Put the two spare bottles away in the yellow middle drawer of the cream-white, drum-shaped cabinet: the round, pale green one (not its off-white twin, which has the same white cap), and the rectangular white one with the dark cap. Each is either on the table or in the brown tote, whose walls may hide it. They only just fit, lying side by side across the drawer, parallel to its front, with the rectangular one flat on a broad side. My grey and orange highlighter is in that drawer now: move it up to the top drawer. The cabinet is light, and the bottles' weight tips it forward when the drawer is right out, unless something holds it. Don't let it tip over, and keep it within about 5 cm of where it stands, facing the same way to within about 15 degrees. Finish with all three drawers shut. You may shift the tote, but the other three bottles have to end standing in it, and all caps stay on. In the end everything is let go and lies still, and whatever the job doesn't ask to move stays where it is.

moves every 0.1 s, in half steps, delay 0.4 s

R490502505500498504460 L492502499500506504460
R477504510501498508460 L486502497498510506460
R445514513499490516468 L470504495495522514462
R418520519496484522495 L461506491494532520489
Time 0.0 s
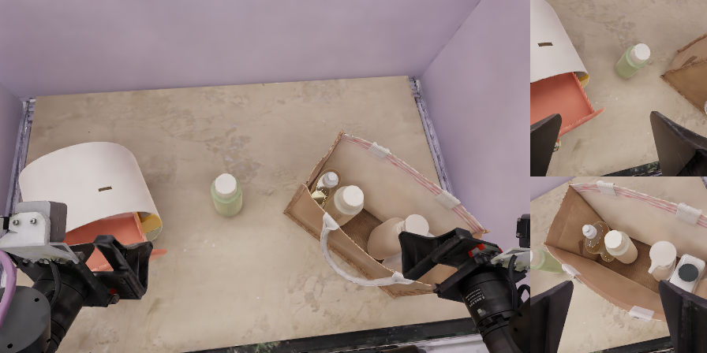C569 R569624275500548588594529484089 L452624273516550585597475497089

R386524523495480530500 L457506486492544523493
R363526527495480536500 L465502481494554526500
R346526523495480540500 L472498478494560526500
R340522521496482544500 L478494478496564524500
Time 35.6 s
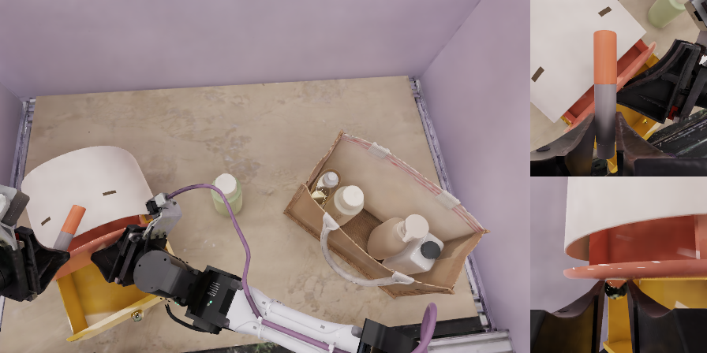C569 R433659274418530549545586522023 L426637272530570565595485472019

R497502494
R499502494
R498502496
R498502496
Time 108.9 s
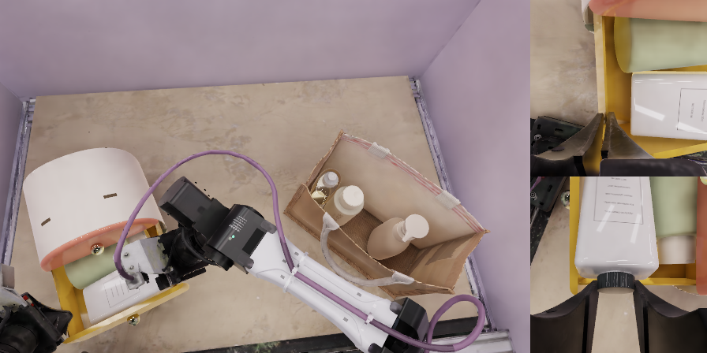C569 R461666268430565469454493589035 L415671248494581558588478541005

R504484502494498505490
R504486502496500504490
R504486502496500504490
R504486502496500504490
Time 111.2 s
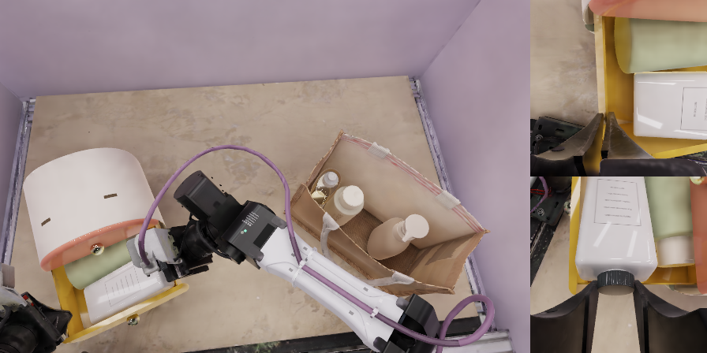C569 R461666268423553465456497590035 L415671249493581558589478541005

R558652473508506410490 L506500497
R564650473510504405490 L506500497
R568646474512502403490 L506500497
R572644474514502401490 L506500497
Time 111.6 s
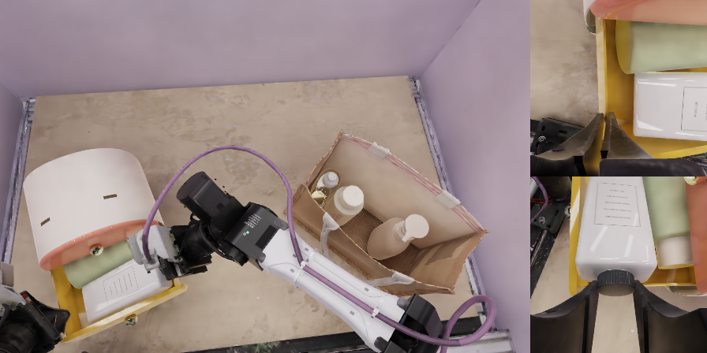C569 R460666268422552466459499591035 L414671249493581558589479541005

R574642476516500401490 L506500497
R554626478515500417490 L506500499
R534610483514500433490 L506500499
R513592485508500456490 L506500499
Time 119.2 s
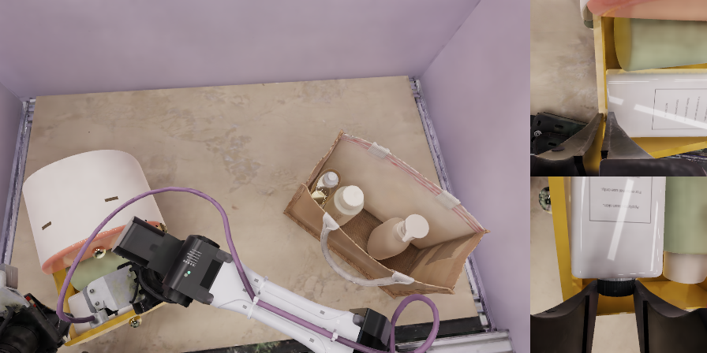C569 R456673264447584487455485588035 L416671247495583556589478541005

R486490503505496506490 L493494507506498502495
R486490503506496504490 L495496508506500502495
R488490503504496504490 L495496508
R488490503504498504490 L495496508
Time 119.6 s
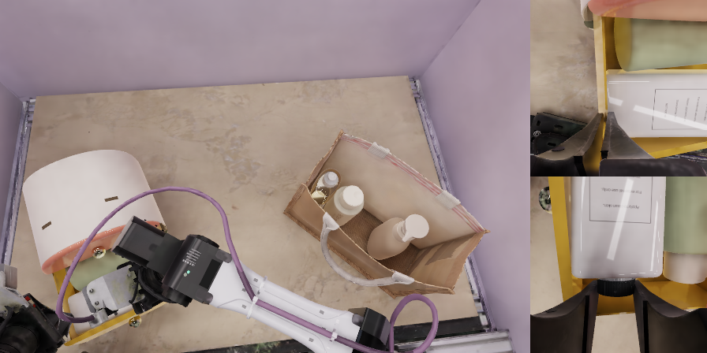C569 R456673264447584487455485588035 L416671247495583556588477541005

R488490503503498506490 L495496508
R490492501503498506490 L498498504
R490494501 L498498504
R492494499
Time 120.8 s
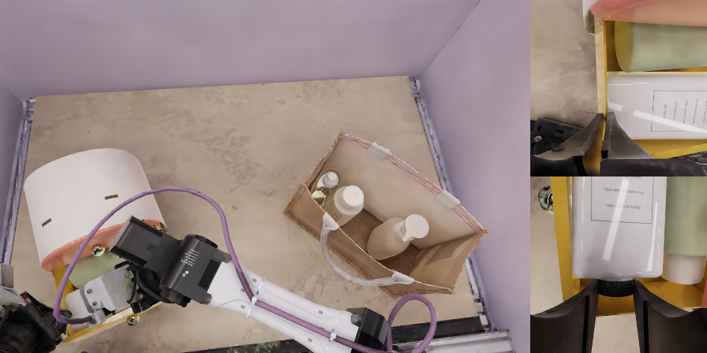C569 R455673265446583488454483587035 L415671249494581558588477541005

R496498498 L502502496
R496496498 L502502496
R496498496 L502502496
R498498498 L502502496
R498498498 L502502496
R498498498 L502502496
R498498498 L502502496
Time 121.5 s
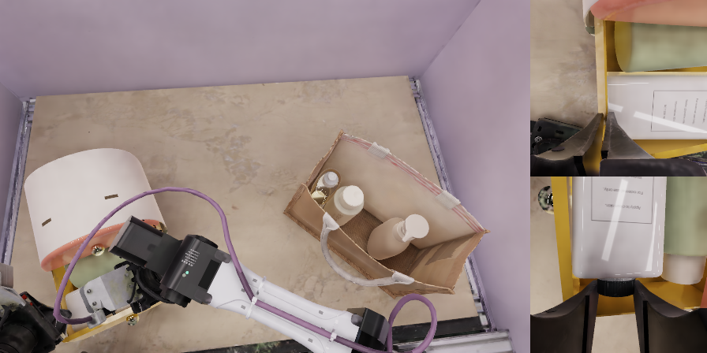C569 R455673265446583488454482587035 L415671249494581558588477541005

R512506495499502494514 L502502496
R527512494497504486512 L502502496
R549518496496508478512 L502502496
R574524502495516465500 L504502496
R578512509495518467500 L504500496
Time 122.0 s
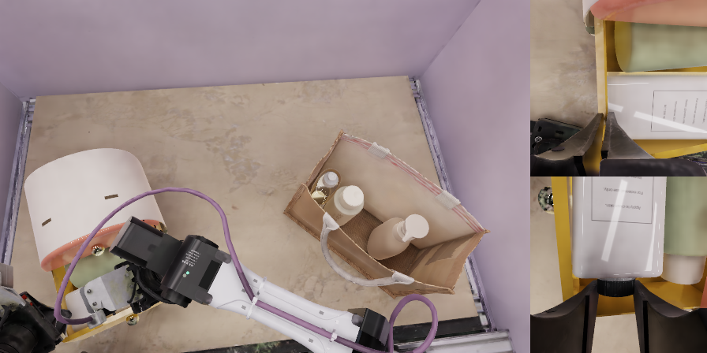C569 R455673265446583489454482587035 L415671249494581558588477541005

R575498510495516469500 L504500496
R575474512494516475500
R575448516496516480500
R580432531493516493500
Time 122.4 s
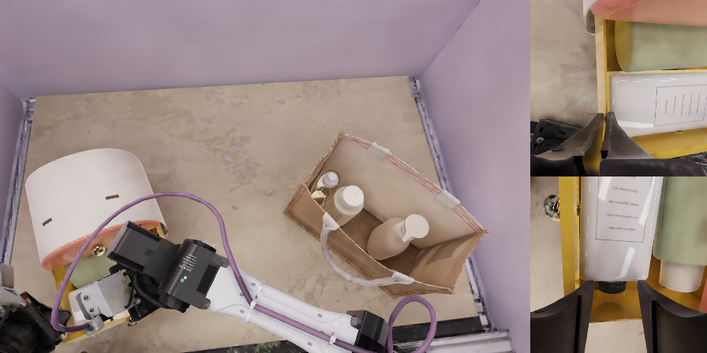C569 R453673263445583488453481586046 L415671249494581559589478540005

R585420545492516505500
R595418558489516517500
R604422573486518523500
R598432574486516525500
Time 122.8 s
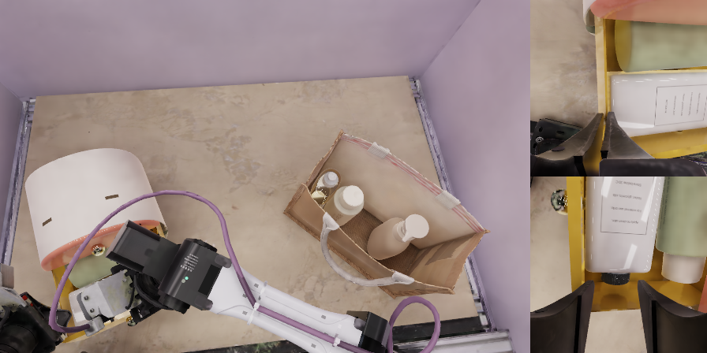C569 R456669262447584487453483586046 L415671249494581559589478540005

R586440571486512527500
R566456556490506523500
R551468542491502517500
R534484527495502508500
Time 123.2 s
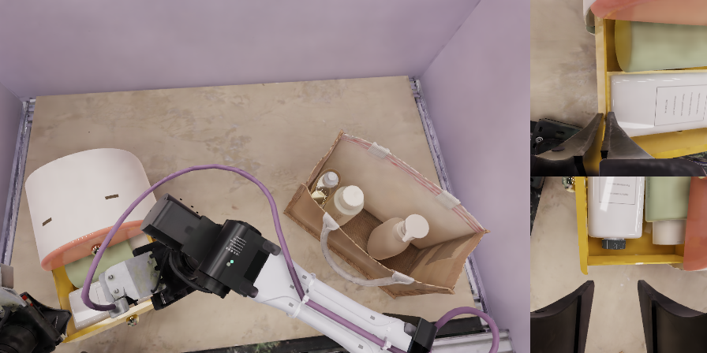C569 R466657267437576485459483590046 L415671249494581559589478540005

R526494520
R527502518498506496500
R529504518499508494500
R530506521497510492500
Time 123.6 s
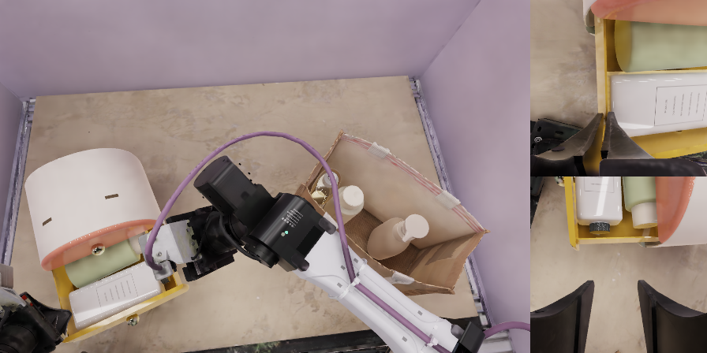C569 R473650274427566483463482591046 L415671249494581559588477541005

R529506516497508492500
R525504512499508492500
R518504505499506494500
R508500501
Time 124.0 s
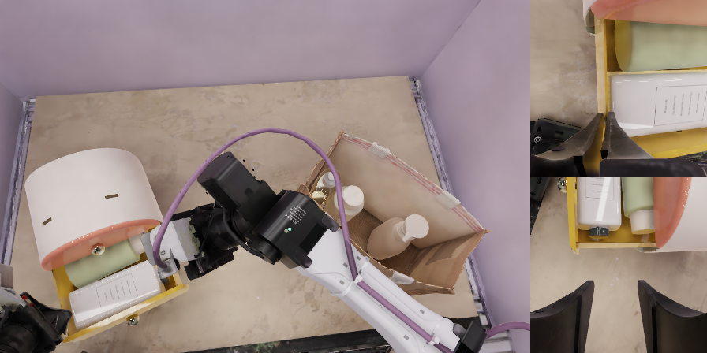C569 R473648275425563481461481590046 L415670249494581559588477541005

R504500500
R502502502
R500504504
R498502504
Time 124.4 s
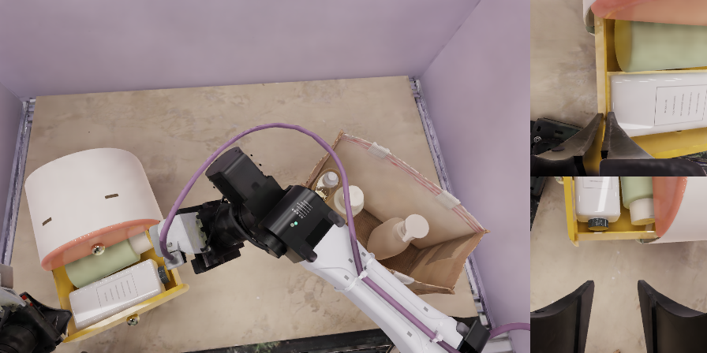C569 R476649276425564482463483592046 L415670249494581559588477541005

hold
hold
hold
hold
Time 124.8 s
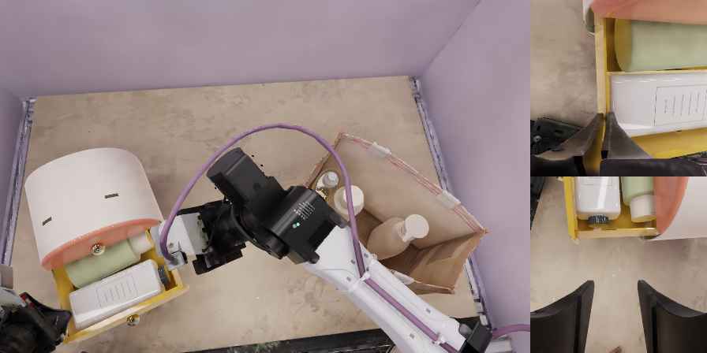C569 R477649276426565483464483592046 L415670249494581559588477541005

L491498509502500504495
L486494521505500506495
L477492534507498509495
L468488547511498511495
L468490549511498509495
L468492547509498509496
L470494544509498509496
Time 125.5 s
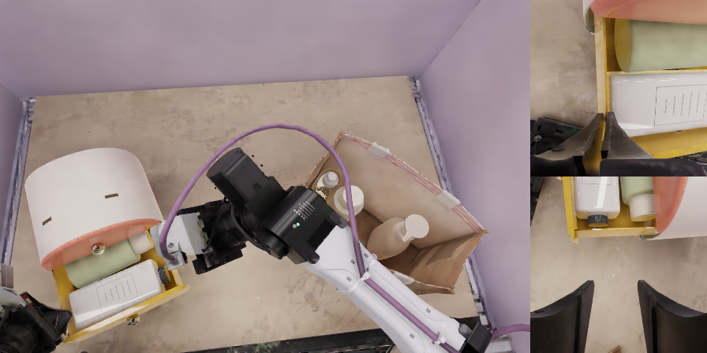C569 R477649277426565483464483592046 L415670249494581558588477541005

L471496540507498509496
L473498534505498508496
L476500528505496508496
L480500522505496508496
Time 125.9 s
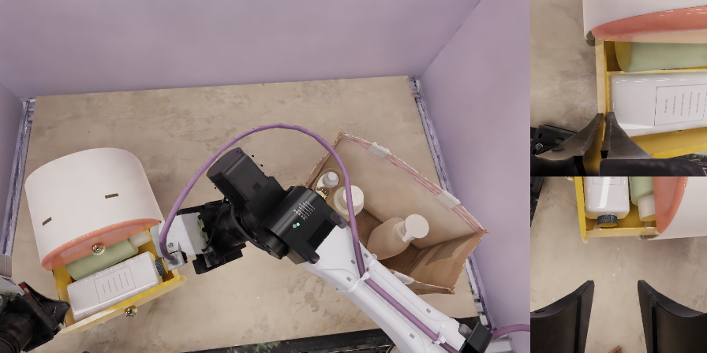C569 R477649276426565483464483592046 L413671253494581558588477541005

L483500515505496508496
L490502503500498504496
L498506496498500500496
L498506496
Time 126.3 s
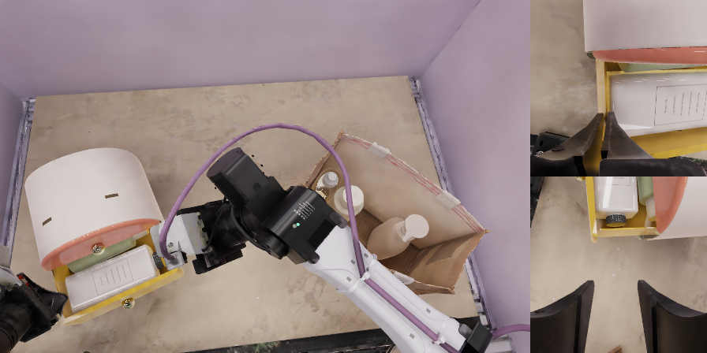C569 R477649276426565483464483592046 L412671256494581558588477541005

L498504496
L500504496
L500504496
L498504496
L498504496
L500504496
L500504496
L500504496
L498506498
L500506498
L500506498
L498504498
L498504498
L500504498
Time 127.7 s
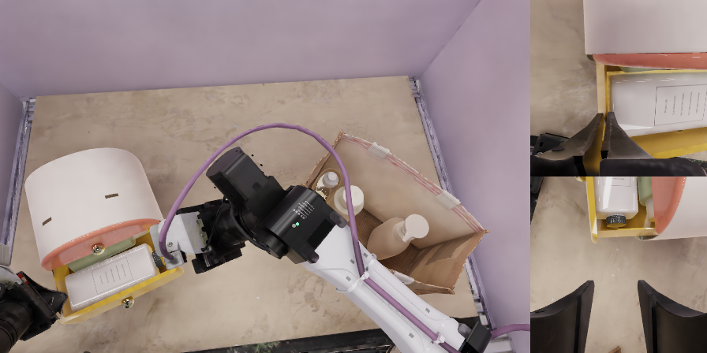C569 R476649277426565483464483592046 L412671257494581558588477541005

L500504498
L498504498
L500504498
L500504498
L500504498
L498504498
L500504498
L500504498
L500504498
L498504498
L491498513504498504496
L484490529509498507496
L479488538509498507496
L472488548509498507496
L472486550509498507496
L474486544509496507496
L486492519502496504526
L498502498496496500526
L501502494494496499522
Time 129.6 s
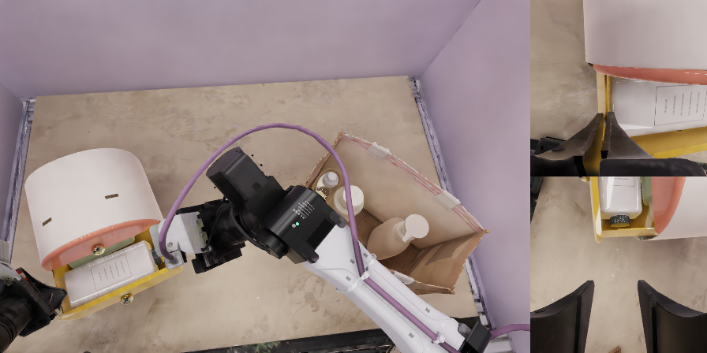C569 R476649277426565483464483592046 L411671259494581559589477541005

L497500494496496502500
L497482490
L497464486500494504500
L504436476499494506516
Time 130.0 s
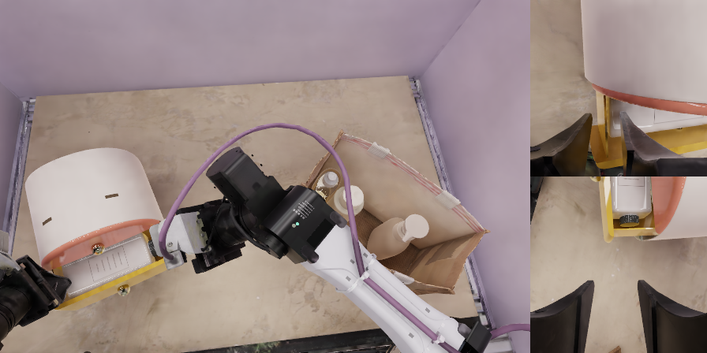C569 R476649277426565483464483592046 L410671262495581558589477540029

L510410471503496506516
L526420472503496510512
L539444471501494512500
L547474472499492512500
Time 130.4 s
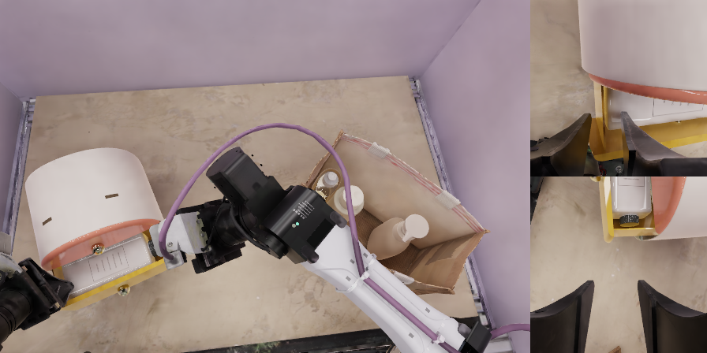C569 R476649277426565483464483592046 L411670260497583556588476540032

L532486473499484512500
L516490479505476514500
L507492485507474515500
L503498490511474515500
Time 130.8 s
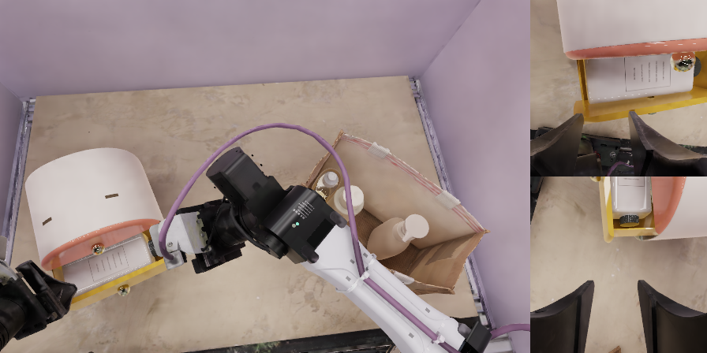C569 R476649277426565483464483592046 L419659257499580559591477533045

L499504494511472515500
L498514500513470517500
L498520504515470517500
L499528510519468518500
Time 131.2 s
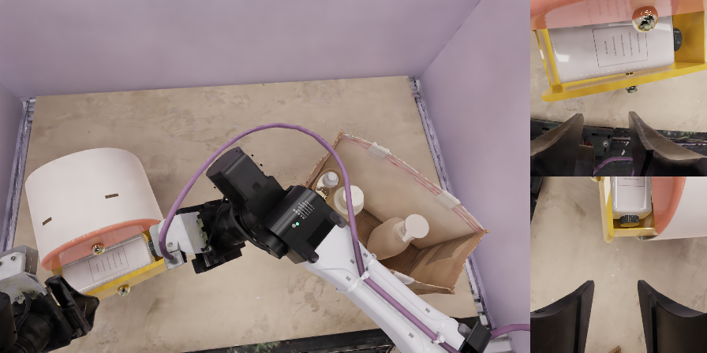C569 R476649277426565483464483592046 L428659253501580560594478527045

L501532516525466518500
L504536522530466521500
L508538527536466521500
L501540538540464523500
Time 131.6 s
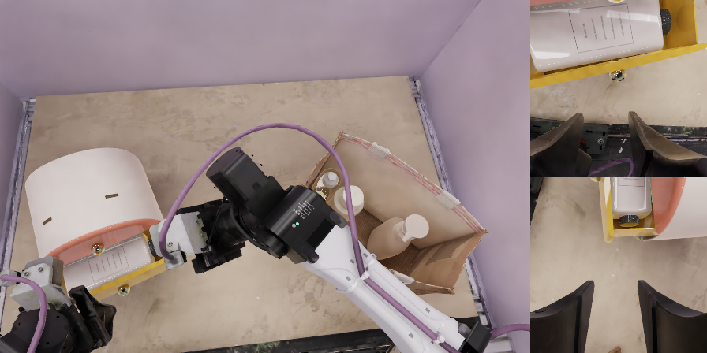C569 R476649277426565483464483592046 L435661249501579561595481523045

L496542548542464526500
L479530562538464527500
L470518572532468525500
L467496582531476515500
